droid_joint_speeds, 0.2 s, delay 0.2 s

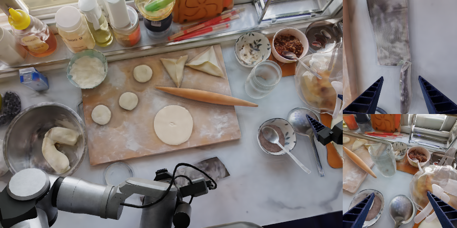R joints 68 -87 -38 -118 20 -14 6, 337 -431 176, 76 28 -59, 36 -93 1, 103. L joints -63 34 -82 -130 43 88 65, 199 10 30, 14 -17 -98, -99 -9 -12, 69. Camera 201 8 1013, 22 -4 -97, -18 -98 0

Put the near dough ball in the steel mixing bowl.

[0.00, 0.00, 0.00, 0.00, 0.00, 0.00, 0.00, 0.00, -0.02, 0.45, 0.27, 0.11, 0.35, -0.29, 0.32, 0.32]
